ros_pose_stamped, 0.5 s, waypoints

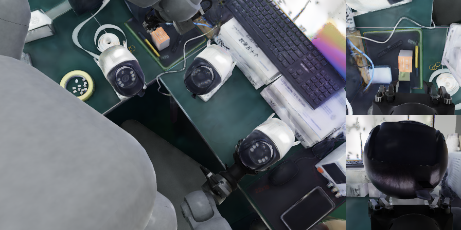R 404 -270 60, 97 -22 -12, -22 -98 -1, 80. L 495 217 162, 12 32 -94, -94 34 0, 54. Camera 104 -115 1075, 19 13 -97, 57 -82 0
right_pose: {position: {x: 0.4038, y: -0.2697, z: 0.0598}, orientation: {x: 0.742, y: -0.085, z: 0.661, w: 0.072}}
right_gripper: {position: 0.0802}
left_pose: {position: {x: 0.4949, y: 0.2166, z: 0.1625}, orientation: {x: -0.565, y: 0.806, z: 0.101, w: 0.142}}
left_gripper: {position: 0.0545}

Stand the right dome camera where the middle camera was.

right_pose: {position: {x: 0.4054, y: -0.2718, z: 0.0646}, orientation: {x: 0.738, y: -0.085, z: 0.666, w: 0.073}}
right_gripper: {position: 0.0396}
left_pose: {position: {x: 0.4950, y: 0.2165, z: 0.1625}, orientation: {x: -0.565, y: 0.806, z: 0.100, w: 0.143}}
left_gripper: {position: 0.0550}
